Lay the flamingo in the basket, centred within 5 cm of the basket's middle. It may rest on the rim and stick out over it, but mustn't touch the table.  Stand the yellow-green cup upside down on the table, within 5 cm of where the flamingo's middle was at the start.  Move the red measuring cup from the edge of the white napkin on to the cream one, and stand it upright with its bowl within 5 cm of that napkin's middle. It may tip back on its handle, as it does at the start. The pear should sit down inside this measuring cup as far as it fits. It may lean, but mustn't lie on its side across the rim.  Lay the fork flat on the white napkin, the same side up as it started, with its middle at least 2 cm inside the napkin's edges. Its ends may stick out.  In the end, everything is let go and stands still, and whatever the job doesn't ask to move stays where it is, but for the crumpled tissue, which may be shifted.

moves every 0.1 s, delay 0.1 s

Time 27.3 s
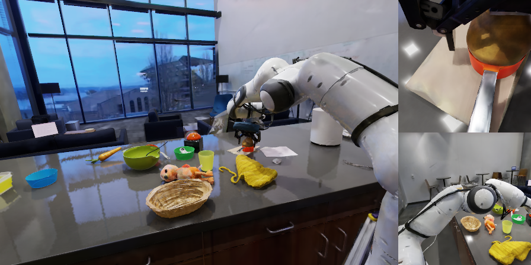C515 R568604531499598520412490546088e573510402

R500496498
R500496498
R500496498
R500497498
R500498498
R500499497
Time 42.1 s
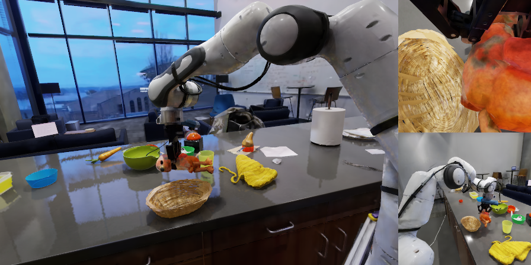C515 R474586429504597476490476403036e555483367

R514480450501482495490
R513478451501482495490
R513478452502482496490
R513481451502481496490
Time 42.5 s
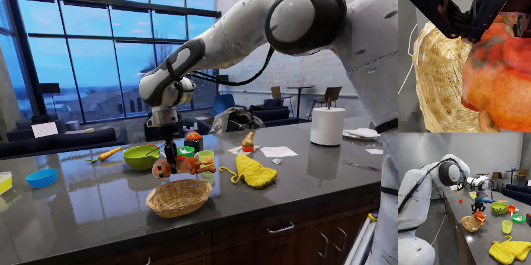C515 R476583414514596475505475403036e556480362

R513485451502481496490
R513488454502482496490
R512503467502487497490
R511513479502491498490
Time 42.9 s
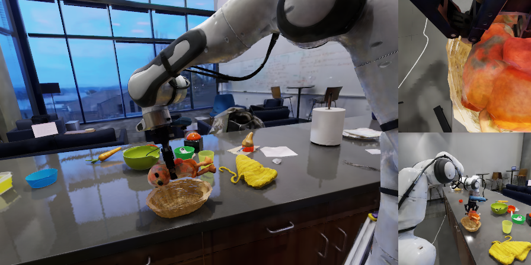C515 R477582400523595477521472406036e557477357

R510518491503494500490
R507519499503496501490
R502518503504497503490
R499516504504498503490
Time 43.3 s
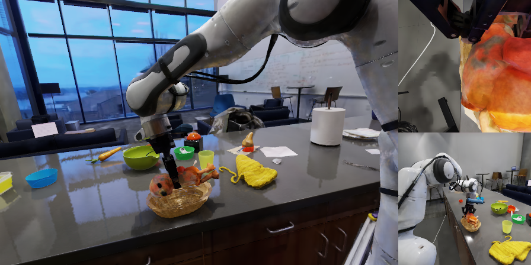C515 R480587395528593477525470408036e557476355

R498514505504499503490
R497511504504499503490
R497509504504499503490
R497505504504499503490
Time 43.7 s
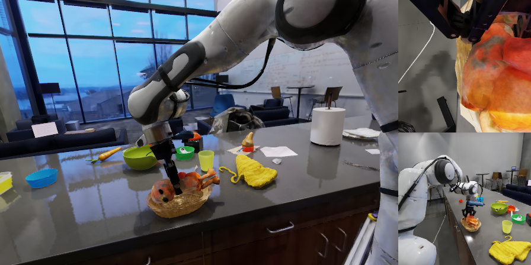C515 R480592395528593477525470408036e555478356

R497504504504499503490
R496505504504499504490
R496505504504499504490
R496504504504499504490
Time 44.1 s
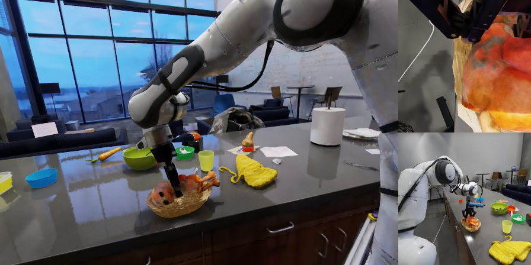C515 R481594395528593477525470408036e555478356

R496501504504499503490
R496499504504499503538
R496498504504499503538
R496498504504499503538
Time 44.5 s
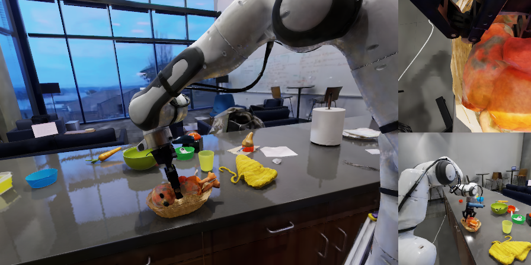C515 R481596395528593478525470408040e554478356

R496498504504499503530
R498498502503499503521
R500497500502499502512
R502496499
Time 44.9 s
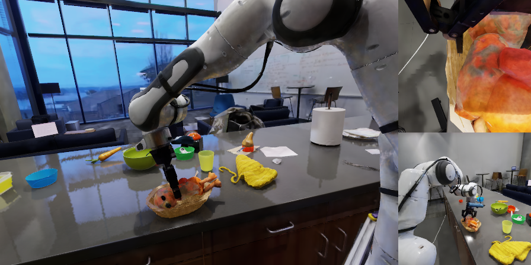C515 R479596396526594480527473407072e554478356

R503496499
R503496500
R502498500
hold
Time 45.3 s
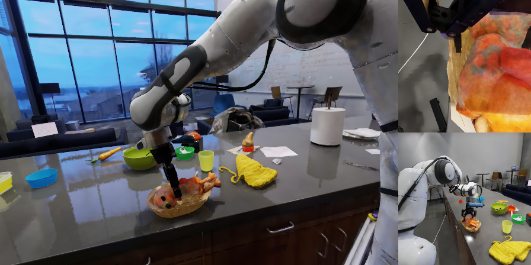C515 R479595396525595481527474407074e556477356

hold
hold
hold
hold
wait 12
